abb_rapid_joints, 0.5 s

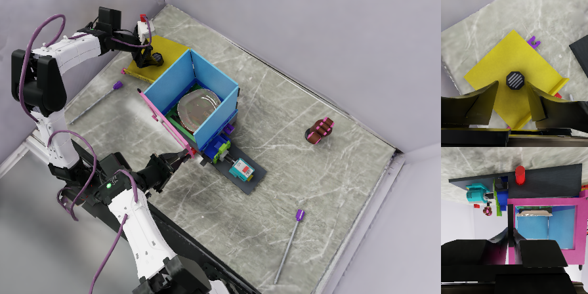R joints 74 115 94 -65 44 -95, 250 36 169, 68 -15 -72, 22 98 0, 12. L joints 20 125 91 -18 39 40, 523 405 63, 66 -43 -62, -56 -83 -1, 68. Camera 201 -149 883, 20 15 -97, 58 -81 0
T_ROB_R: MoveAbsJ [73.5,114.6,93.5,-65.1,44.1,-95.4], vmax, fine, tool0;
T_ROB_R: g_MoveTo 12.0;
T_ROB_L: MoveAbsJ [20.4,125.3,90.8,-17.7,38.8,40.2], vmax, fine, tool0;
T_ROB_L: g_MoveTo 67.7;

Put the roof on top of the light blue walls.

T_ROB_R: g_MoveTo 0.0;
T_ROB_L: MoveAbsJ [18.9,127.2,89.7,-15.2,36.0,38.1], vmax, fine, tool0;
T_ROB_L: g_MoveTo 68.2;
